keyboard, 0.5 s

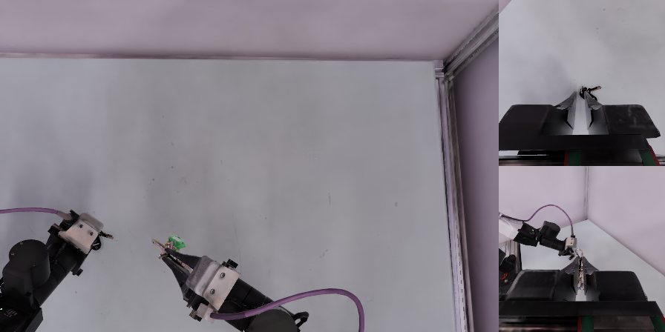R -112 719 13, -84 2 53, 54 1 84, 7. L -319 975 68, 33 63 71, 81 20 -56, 16. Camera 1016, 0 98 20, 100 0 0

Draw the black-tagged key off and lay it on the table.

R> x4 L> a2 s1
